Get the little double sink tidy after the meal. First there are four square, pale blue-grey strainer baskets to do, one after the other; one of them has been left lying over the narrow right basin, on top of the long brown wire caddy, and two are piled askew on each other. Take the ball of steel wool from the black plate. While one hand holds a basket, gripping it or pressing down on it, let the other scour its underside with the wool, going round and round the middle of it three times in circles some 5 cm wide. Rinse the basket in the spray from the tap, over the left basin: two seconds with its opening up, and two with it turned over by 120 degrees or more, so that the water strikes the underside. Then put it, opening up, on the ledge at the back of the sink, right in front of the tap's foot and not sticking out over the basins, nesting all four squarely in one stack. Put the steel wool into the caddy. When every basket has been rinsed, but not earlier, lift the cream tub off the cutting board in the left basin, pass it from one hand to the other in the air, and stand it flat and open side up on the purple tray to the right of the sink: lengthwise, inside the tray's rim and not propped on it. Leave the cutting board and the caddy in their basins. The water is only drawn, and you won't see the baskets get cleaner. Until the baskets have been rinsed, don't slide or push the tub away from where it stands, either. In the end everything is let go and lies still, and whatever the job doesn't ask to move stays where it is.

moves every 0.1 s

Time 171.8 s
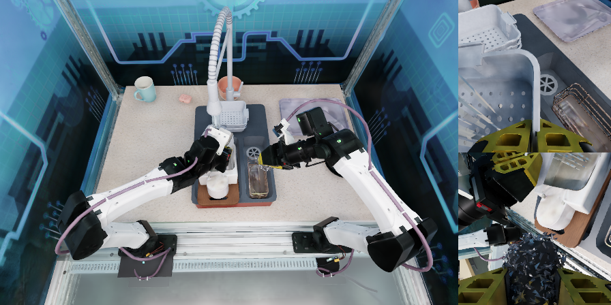C559 R524668338420561503560577522031 L500687362550555567582495443003

L500514496502518526498
L498514497502517525498
L499511499501512519498
L497510500501511517498
L496509501500511516498
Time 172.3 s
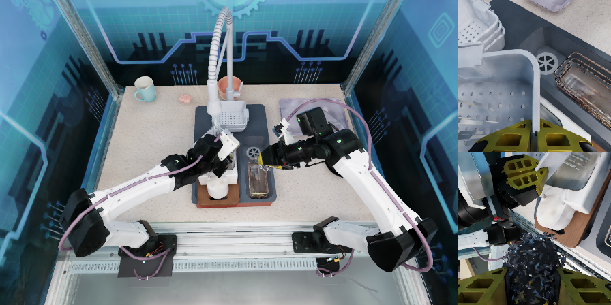C559 R524668338420561503560577522031 L499691359549565558568514428003

L496507502500511516498
L496507502500511516498
L496508501500512516498
L496507501499509513498
L496506503499506510498
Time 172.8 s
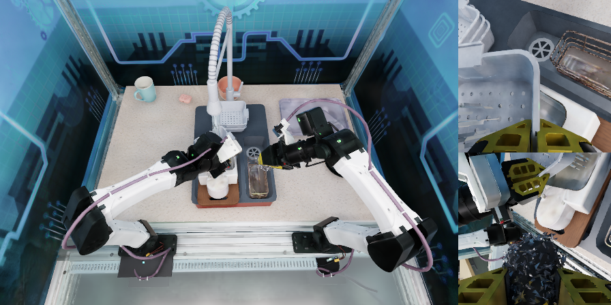C559 R524668338420561503560577522031 L498693357547572552553524419003

L498503504499502507498
L499501505499500505498
L499500506499499504498
L500500506499499503498
L499500505499498502498
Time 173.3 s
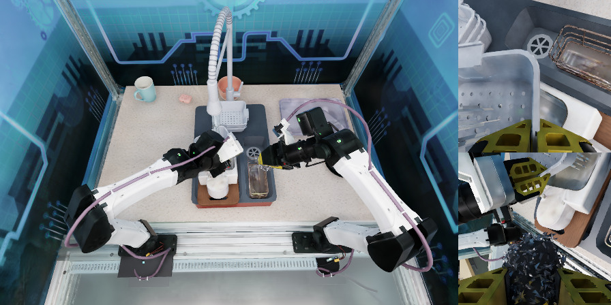C559 R524668338420561503560577522031 L498694358545574550550525417003

L498501503
L498501502
L498500502
L499500502
L499499502
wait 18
L500500501501501500498
L500499503
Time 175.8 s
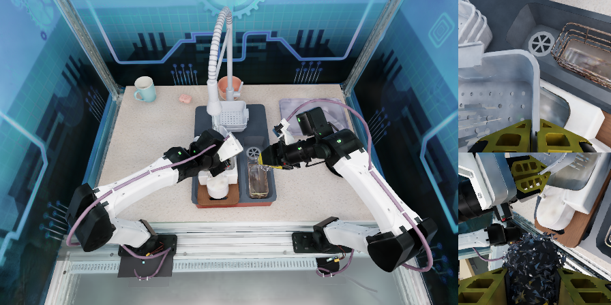C559 R524668338420561503560577522031 L497694358544575550551525418003

L498496512503505498498
L497493521506508496498
L494490531509515496498
L496488533512523496498
L499491532512529498498
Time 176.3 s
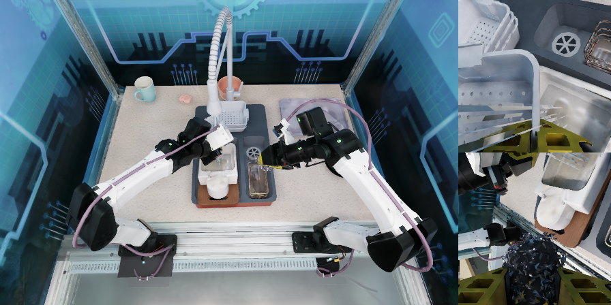C559 R524668338420561503560577522031 L489693370546572552548529418003

L503490529512533499498
L512487527511534498498
L517485525511533497498
L523485523509528497498
L525486521507524497498
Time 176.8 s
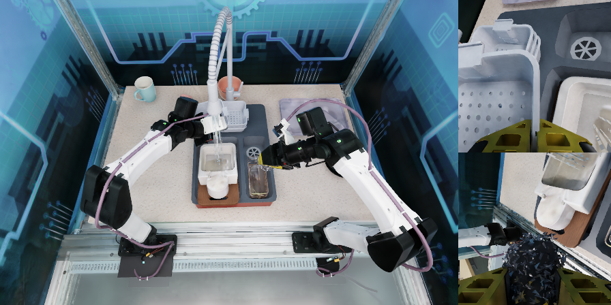C559 R524668338420561503560577522031 L489690386558567546526538411003

L528488520505520497498
L526492518502517497498
L525498515499514498498
L523502510497512499498
L518504503496510500498
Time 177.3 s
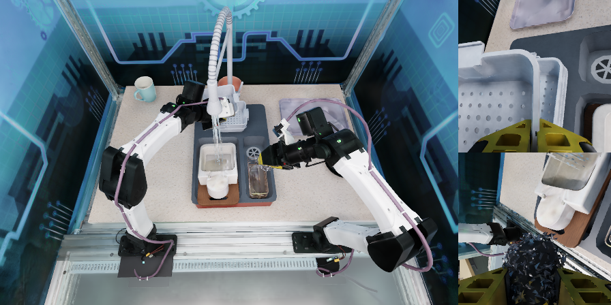C559 R524668338420561503560577522031 L497686399564564542517542411003

L517506499495510501498
L516508496494510501498
L516509496494510501498
L514511493493510501498
L512510489494509501498
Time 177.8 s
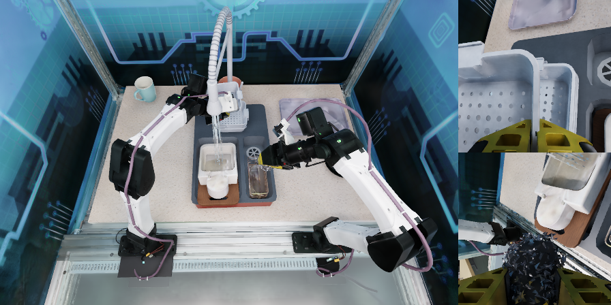C559 R524668338420561503560577522031 L499687403563567539514540409003

L512510488494509501498
L513511488494509501498
L515512489493510501498
L515512488494510501498
L513511487494509501498
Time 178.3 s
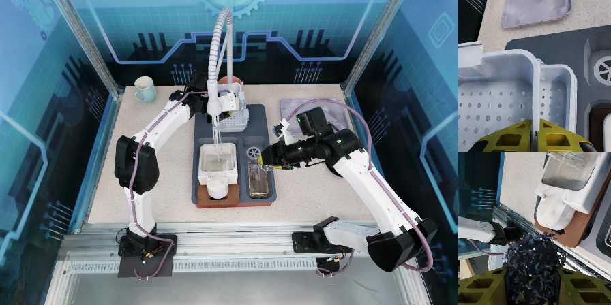C559 R524668338420561503560577522031 L501689404563570535511537408003

L511509487495508500498
L510508488496507500498
L510507488496507499498
L510508488497507499498
L511508488497507499498
L511507488497507499498
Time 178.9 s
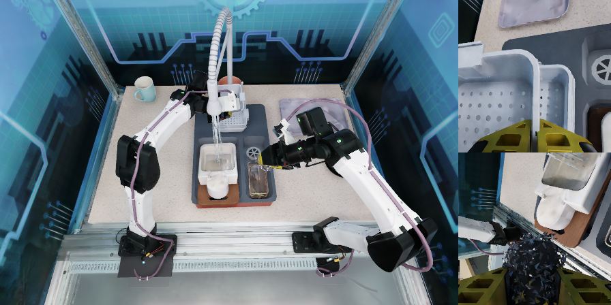C559 R524668338420561503560577522031 L501689403563570533509536407003

L510507488497507499498
L507505490497505499498
L503502494498503499498
L500501497
hold
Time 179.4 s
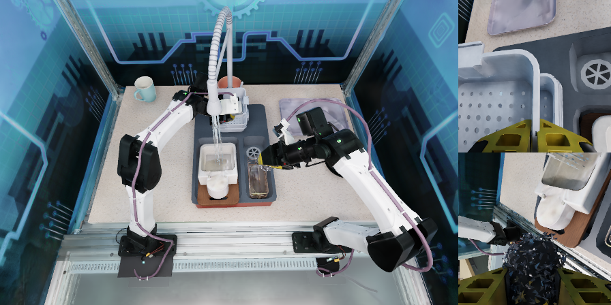C559 R524668338420561503560577522031 L504690401565570528504533406003

hold
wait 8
L499504500
L499507500498499501498
L500513501497499502498
L500515502497499502498
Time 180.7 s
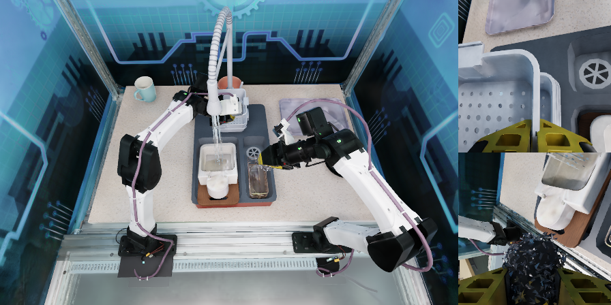C559 R524668338420561503560577522031 L504692400565571527504532405003

L501518502496499502498
L501517502497499502498
L501515502497499502498
L501513501497499502498
L501514501497499502498
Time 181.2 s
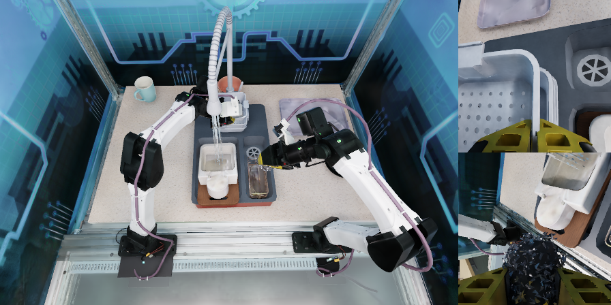C559 R524668338420561503560577522031 L504696401564573525504529404003

L501514501497499502498
L501512501498499502498
L500510501
L500507500
L500507500
L500507500
L501507501
L501506501
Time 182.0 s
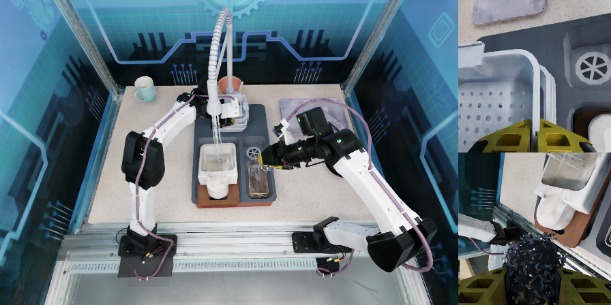C559 R524668338420561503560577522031 L504698401564574523503528404003

L501506501
L501504501
L501502501
L500501501
hold
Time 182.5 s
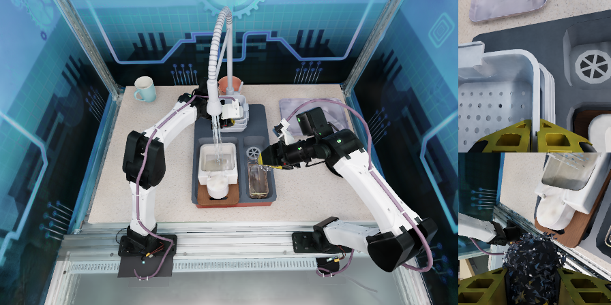C559 R524668338420561503560577522031 L504700401563574523503527404003

hold
hold
L500500500500499499530
L500499500500499499530
L500499500500499499520
